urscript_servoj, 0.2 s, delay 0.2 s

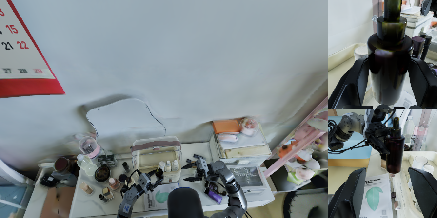R joints -40 -47 -2 -21 54 42 67, 230 -35 268, -6 99 -15, 100 6 -1, 49. L joints -6 48 26 -45 -59 44 -29, 248 90 232, 58 -81 -9, -81 -58 2, 42. Camera -64 76 1107, 65 -4 -76, -7 -100 -1
servoj([-0.6958, -0.8187, -0.0353, -0.3637, 0.9343, 0.7281, 1.1671]) # right
rq_move(102) # right
servoj([-0.0975, 0.8297, 0.4474, -0.7886, -1.0356, 0.7745, -0.5115]) # left
rq_move(125) # left

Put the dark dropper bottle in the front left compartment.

servoj([-0.4099, -0.7474, -0.0701, -0.5750, 0.8580, 0.6546, 0.9782]) # right
rq_move(77) # right
servoj([-0.0285, 0.8427, 0.6956, -0.7604, -1.1321, 0.8784, -0.3151]) # left
rq_move(254) # left
